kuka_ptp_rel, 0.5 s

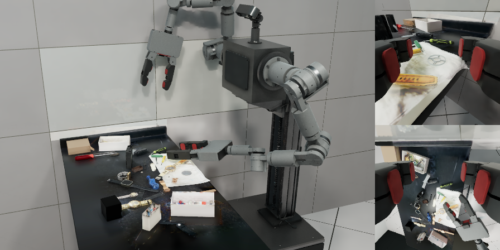R joints 79 107 64 90 -151 -73 -118, 379 -397 319, 28 2 -96, -96 -2 -28, 106. L joints -60 -91 145 -90 140 11 -117, 347 -134 36, 64 -74 -20, -76 -65 -5, 106. Camera 943 1678 870, -32 -88 -34, -94 34 0

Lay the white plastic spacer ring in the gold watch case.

L: PTP_REL {A1 -1.06, A2 0.89, A3 0.69, A4 1.13, A5 0.09, A6 1.44, A7 -1.52}
